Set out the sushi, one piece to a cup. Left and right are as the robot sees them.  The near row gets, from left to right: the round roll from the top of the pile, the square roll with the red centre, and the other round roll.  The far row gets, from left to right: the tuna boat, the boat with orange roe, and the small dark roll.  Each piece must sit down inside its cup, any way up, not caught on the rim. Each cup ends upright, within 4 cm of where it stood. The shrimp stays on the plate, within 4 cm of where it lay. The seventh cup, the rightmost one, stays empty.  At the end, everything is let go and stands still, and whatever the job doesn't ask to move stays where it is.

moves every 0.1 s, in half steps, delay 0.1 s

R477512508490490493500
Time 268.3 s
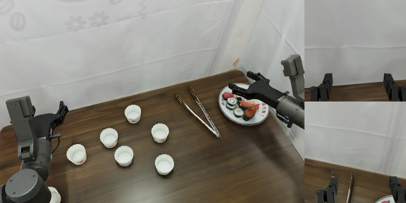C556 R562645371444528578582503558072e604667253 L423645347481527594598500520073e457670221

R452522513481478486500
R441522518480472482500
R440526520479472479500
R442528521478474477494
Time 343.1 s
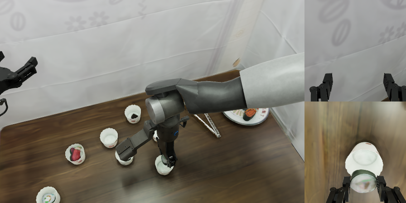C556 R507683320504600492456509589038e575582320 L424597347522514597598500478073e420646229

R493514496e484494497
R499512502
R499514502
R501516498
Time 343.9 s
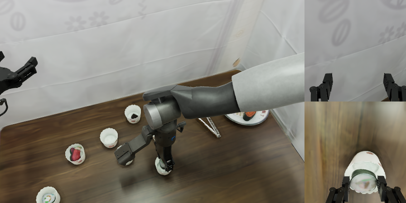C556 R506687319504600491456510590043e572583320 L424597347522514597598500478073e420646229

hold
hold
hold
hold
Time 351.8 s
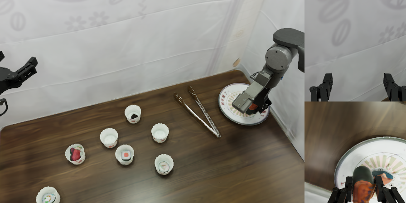C556 R579679365500600500430500571031e624588305 L424597347522514597598500478073e420646229

R430490490501498504490
R431496488
R429500488501498504490
R429500488500498506490
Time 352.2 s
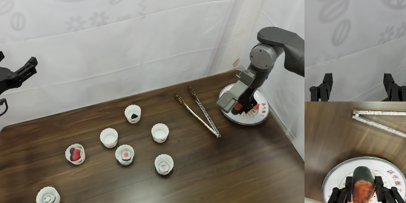C556 R565677363497600500430498571031e619586308 L424597347522514597598500478073e420646229

R429500488e465484519
R429498488501500504490e461482520
R432498491
R434500489501500504490
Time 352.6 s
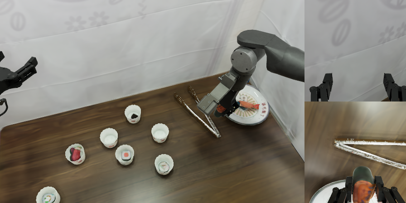C556 R551677361494600500430495571031e612584312 L424597347522514597598500478073e420646229

R431500488
R431500488499500504490
R428498489501498504490
R430498490501500504490
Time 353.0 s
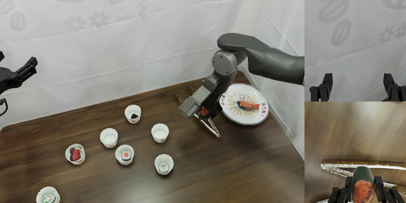C556 R537677358491600500430494571031e604584315 L424597347522514597598500478073e420646229

R428498489501500504490
R428500489501500504490
R430500490498500506490
R430500490
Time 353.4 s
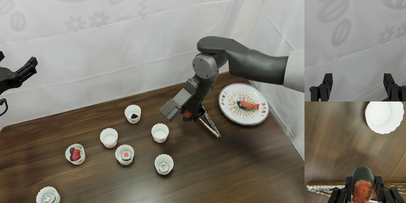C556 R523677356488599500430491571031e595584318 L424597347522514597598500478073e420646229

R429498492501500504490e450498508
R428498489e450498506
R432498491501500504490
R430500490
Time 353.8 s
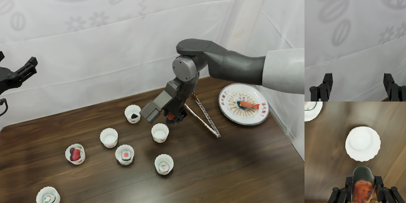C556 R509677353486599500431490571031e585585320 L424597347522514597598500478073e420646229

R428500489501500504490
R428498489500500506490
R429498488
R430498490501500504490
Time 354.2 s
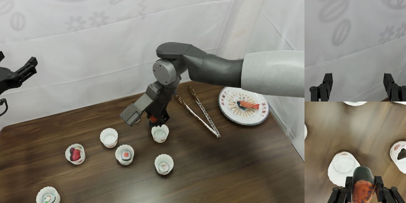C556 R495677351483598500431488571031e576587321 L424597347522514597598500478073e420646229

R429498488501500504490
R430498490500502506490
R428498489
R432500491499500504490
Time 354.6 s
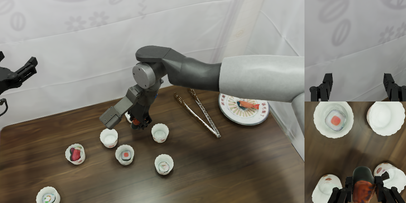C556 R481677349480598501432485572031e565589320 L424597347522514597598500478073e420646229

R456500493
R466498494
R466498494499500502490
R463498491501500504490
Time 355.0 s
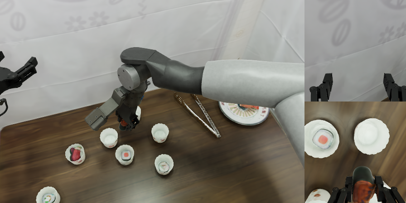C556 R472678347478598501432485572031e557592318 L424597347522514597598500478073e420646229

R472500496
R476498497
R480498496
R482498497
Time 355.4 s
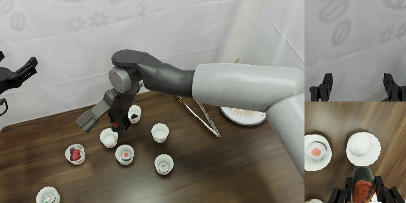C556 R466678346477597501432483572031e553593317 L424597347522514597598500478073e420646229

R485498496e492514498
R485498496499500502490e494514498
R483500495
R488498499
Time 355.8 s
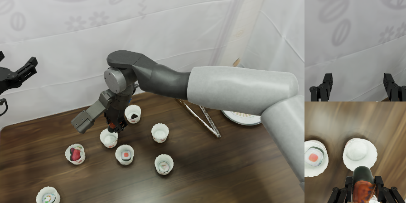C556 R463678346477597501432483572031e551595316 L424597347522514597598500478073e420646229

R494498498
hold
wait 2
R486508490498500501490
R478518481
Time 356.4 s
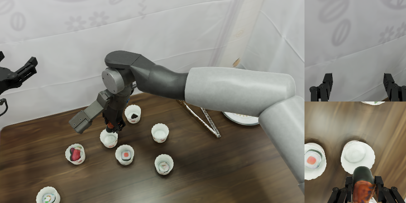C556 R462678346476597501433483572031e549595316 L424597347522514597598500478073e420646229

R480516482
R488516490
R491518495
R492518493
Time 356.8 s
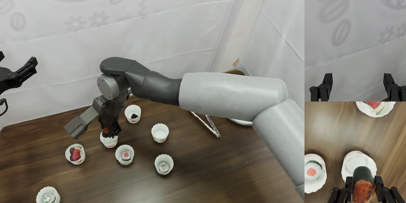C556 R459681343476597500433483572031e547598315 L424597347522514597598500478073e420646229

R495514496
R498514499e504516501
R501516502e504518501
R499514498
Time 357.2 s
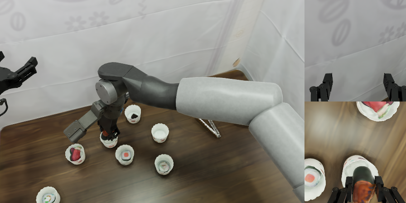C556 R458684342476597501432483572031e546600314 L424597347522514597598500478073e420646229

R499514502
R499508502
R500504500499500502514
R499500502499500502508
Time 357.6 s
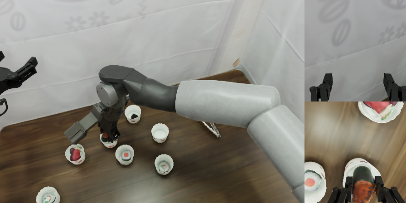C556 R458686341476597500433483572032e545602314 L424597347522514597598500478073e420646229

R500500500500500500505
hold
hold
hold
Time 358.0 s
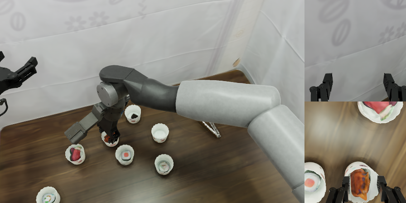C556 R457686341475597500433483572039e546602314 L424597347522514597598500478073e420646229

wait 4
R500474500499500502500
R500448500497500503500
R499432504490500507509
R499430502484498512509
R499432504477498516519
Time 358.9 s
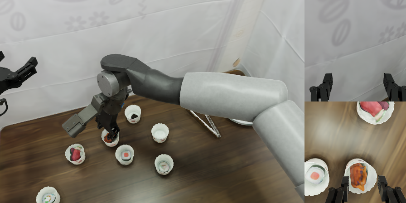C556 R458677341473596495433485572044e548598315 L424597347522514597598500478073e420646229

R497434503472498519514
R496440505471498521521
R499444504471498521514
R501468504482500511509
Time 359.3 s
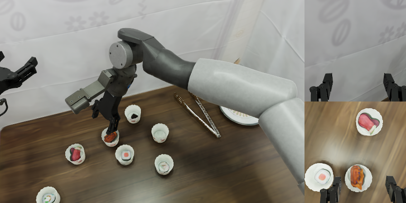C556 R457664340461589475432491573067e551597317 L424597347522514597598500478073e420646229

R501490504494502505500
hold
hold
hold
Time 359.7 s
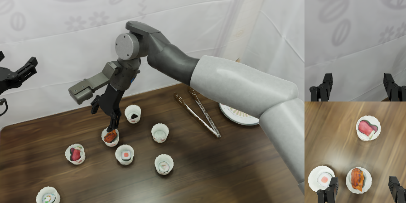C556 R458661341458586471433492573072e551598317 L424597347522514597598500478073e420646229

hold
hold
hold
hold
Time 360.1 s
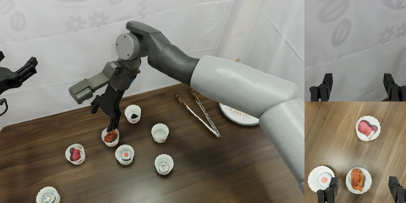C556 R457661341458586471433492574072e551598317 L424597347522514597598500478073e420646229

hold
hold
hold
hold
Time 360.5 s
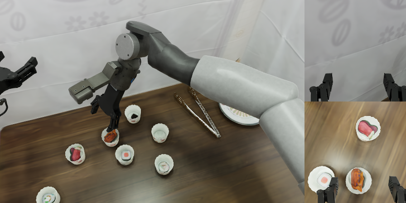C556 R457661341458586471433492574072e551598317 L424597347522514597598500478073e420646229

hold
hold
hold
hold
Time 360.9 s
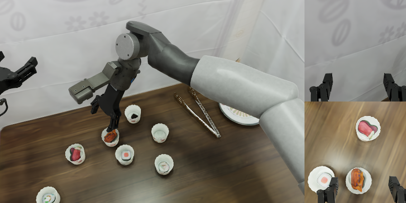C556 R457661341458586471433492574072e551598317 L424597347522514597598500478073e420646229

done
